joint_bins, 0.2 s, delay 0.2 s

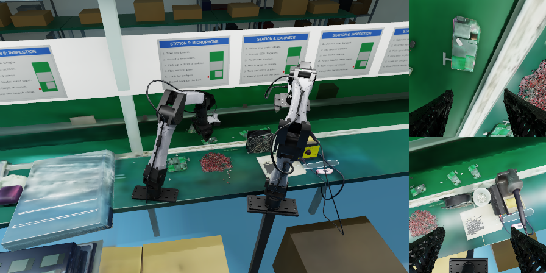R joints -14 77 99 -84 -6 -11, 277 -301 303, 47 0 -88, -2 -100 -1, 94. L joints -24 122 98 -65 3 30, 375 83 48, -1 -5 -100, -81 -59 4, 71. Camera -668 -41 902, 77 9 -63, 11 -99 0

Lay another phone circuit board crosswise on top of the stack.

128 128 128 128 128 128 255 127 145 147 131 128 124 196
